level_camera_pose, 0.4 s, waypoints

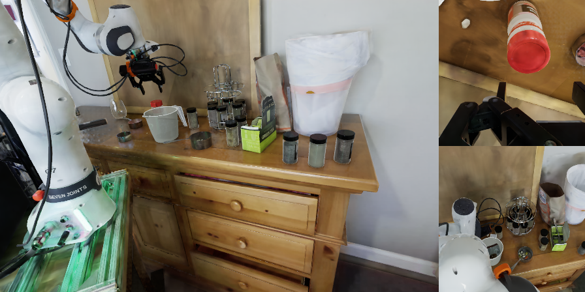R -323 201 1012, -2 92 39, -100 -1 -3, 74. Camera 373, -5 44 89, 99 11 0
R419550503498592539400499497074

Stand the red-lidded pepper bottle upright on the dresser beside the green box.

R422554500500591542400499501074
